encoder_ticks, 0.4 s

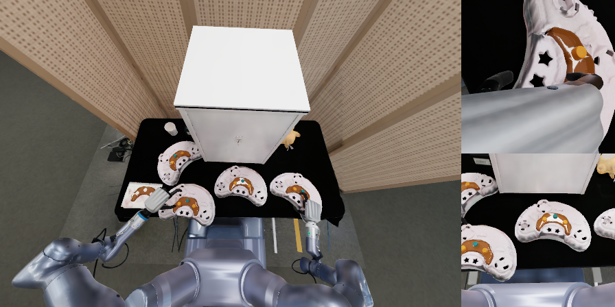R joints 0 -103 -5 -50 -70 86 10, 265 -441 40, 45 37 -82, 87 -40 29, 74, tips 3 89 127, -6 149 141, -14 88 86, -30 82 72, -47 87 67. L joints -20 -83 23 -70 100 93 -12, 271 250 128, 1 -58 -82, 89 -37 28, 74, tips -14 93 131, -8 152 141, 8 84 88, 24 83 75, 41 91 65. Camera 222 -24 901, 37 -1 -93, 0 -100 2
2050,879,1991,1475,1253,3030,2166,74,3,89,127,-6,149,141,-14,88,86,-30,82,72,-47,87,67,1819,1108,2309,1256,3187,3104,1917,74,-14,93,131,-8,152,141,8,84,88,24,83,75,41,91,65

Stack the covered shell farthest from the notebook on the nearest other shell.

2053,883,1993,1459,1260,3021,2150,27,3,90,126,-6,149,141,-14,88,86,-30,82,72,-47,87,67,1819,1108,2309,1256,3187,3104,1917,80,-14,93,131,-8,152,141,8,84,88,24,83,75,41,91,65
